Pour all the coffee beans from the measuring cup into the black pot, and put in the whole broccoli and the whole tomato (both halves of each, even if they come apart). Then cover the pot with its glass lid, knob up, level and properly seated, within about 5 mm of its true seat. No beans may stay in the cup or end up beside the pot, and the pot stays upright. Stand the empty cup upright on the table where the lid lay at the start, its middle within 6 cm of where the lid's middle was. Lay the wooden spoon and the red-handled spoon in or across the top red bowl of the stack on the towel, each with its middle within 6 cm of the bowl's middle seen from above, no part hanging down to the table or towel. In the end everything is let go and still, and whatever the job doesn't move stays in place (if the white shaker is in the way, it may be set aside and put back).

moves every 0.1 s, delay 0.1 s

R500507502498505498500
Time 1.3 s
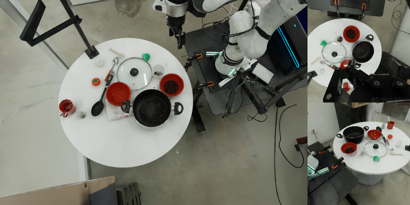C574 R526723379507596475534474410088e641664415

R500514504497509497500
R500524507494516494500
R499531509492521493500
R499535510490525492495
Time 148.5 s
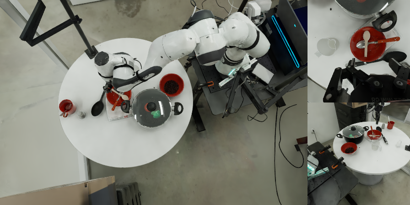C574 R444810362502600500447500415088e554699372

hold
hold
hold
hold
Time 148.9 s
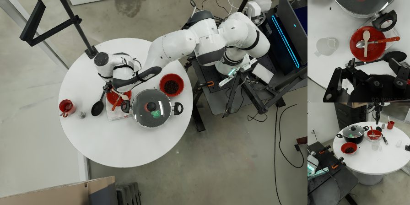C574 R444810362501600500447501415088e554699372

hold
hold
hold
hold
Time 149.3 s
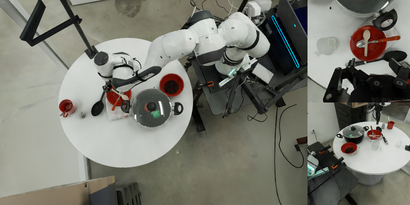C574 R444810362501600500446500416088e554699372

done
